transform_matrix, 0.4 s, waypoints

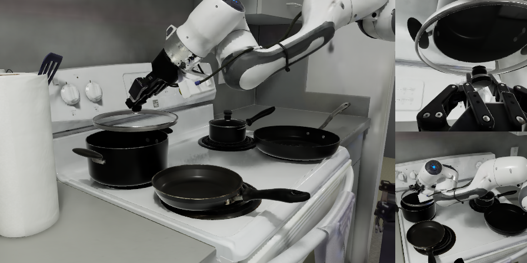R 773 473 199, 74 5 -67, -7 100 0, 34. Camera 211 1130 335, 48 -84 -24, -87 -50 0
matrix: -0.671 -0.067 0.738 0.773 -0.047 0.998 0.048 0.473 -0.740 -0.002 -0.673 0.199; gripper: 0.034

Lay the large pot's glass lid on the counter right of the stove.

matrix: -0.675 0.031 0.737 0.742 0.018 1.000 -0.025 0.328 -0.737 -0.004 -0.675 0.209; gripper: 0.001
